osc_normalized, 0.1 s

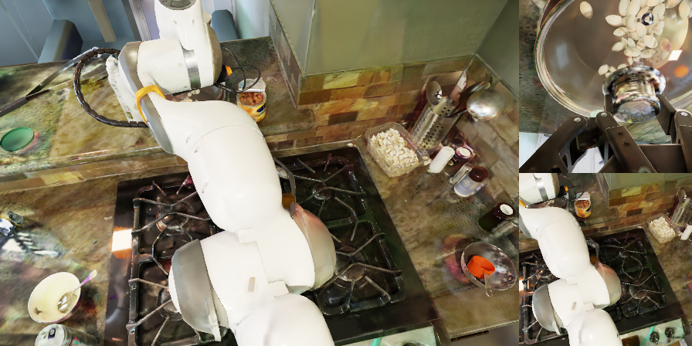R 890 121 278, 50 10 -86, -22 98 -1, 44. Camera 155 50 814, 58 -10 -81, -18 -98 0

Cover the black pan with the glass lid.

[0.000, 0.000, -0.018, 0.000, 0.000, 0.000, 0.91]
